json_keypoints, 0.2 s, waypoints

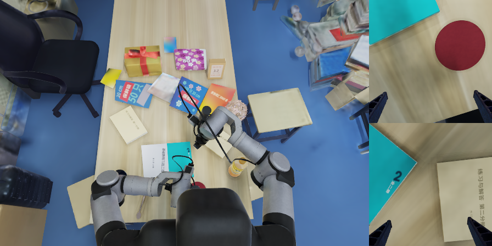R 470 -73 151, 16 15 -98, 70 -72 0, 89. L 226 30 102, 14 -6 -99, -34 -94 1, 102. Camera 63 29 1275, 40 -1 -92, -4 -100 -1
{"right": {"points": [450.5, -91.0, 267.9, 431.5, -34.1, 150.5, 507.5, -112.3, 151.0]}, "left": {"points": [208.9, 37.9, 220.6, 205.2, -27.0, 102.7, 247.1, 87.6, 101.4]}}

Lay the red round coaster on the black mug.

{"right": {"points": [450.6, -92.7, 267.2, 431.6, -36.6, 149.8, 506.8, -114.2, 150.2]}, "left": {"points": [208.3, 15.9, 218.4, 205.7, -48.7, 100.0, 247.7, 67.2, 100.0]}}
